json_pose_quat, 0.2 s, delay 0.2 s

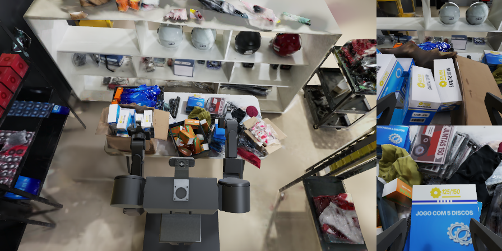R 548 -269 257, 62 1 -78, 0 -100 -1, 70. L 441 241 366, 94 3 -34, 3 -100 -2, 99. Camera -174 -9 1439, 50 -1 -87, 2 -100 2
{"right": {"position": [0.548, -0.269, 0.257], "rotation": [0.003, -0.944, 0.000, -0.329], "gripper": 0.070}, "left": {"position": [0.441, 0.241, 0.366], "rotation": [0.016, -0.817, -0.007, -0.576], "gripper": 0.099}}

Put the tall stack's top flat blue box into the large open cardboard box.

{"right": {"position": [0.567, -0.276, 0.241], "rotation": [0.002, -0.958, 0.000, -0.287], "gripper": 0.062}}
